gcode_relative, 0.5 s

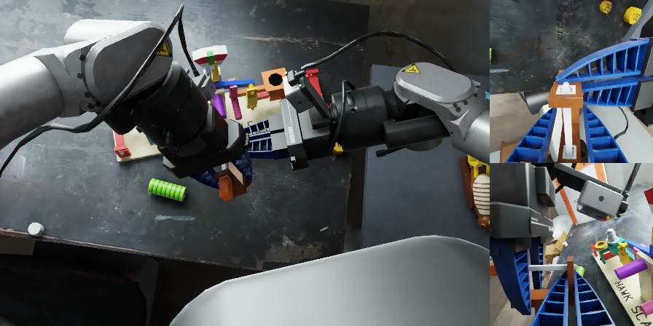R 369 -28 138, 8 98 -16, 91 -14 -38, 8. L 312 -22 145, -41 -37 -84, 3 -92 39, 35. Camera 126 7 869, 28 -7 -96, -23 -97 0

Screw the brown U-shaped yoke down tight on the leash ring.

T1 G91 G1 X0.0 Y0.0 Z0.0 A0.0 B0.0 C0.0 S0.0
T2 G91 G1 X-1.0 Y-0.6 Z-0.9 A0.0 B-0.3 C0.1 S0.0
